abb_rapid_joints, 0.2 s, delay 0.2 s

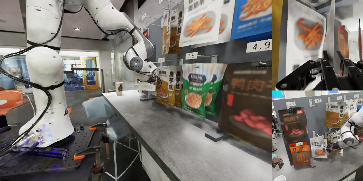R joints 34 8 -16 -138 115 130 -146, 531 305 192, 40 84 -38, -90 43 0, 21. Camera 316 -531 291, 13 97 -19, 99 -14 -3
MoveAbsJ [33.6,8.0,-16.1,-137.8,115.3,129.9,-146.5], vmax, fine, tool0;
g_MoveTo 21.0;

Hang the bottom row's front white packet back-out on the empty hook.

g_MoveTo 14.0;
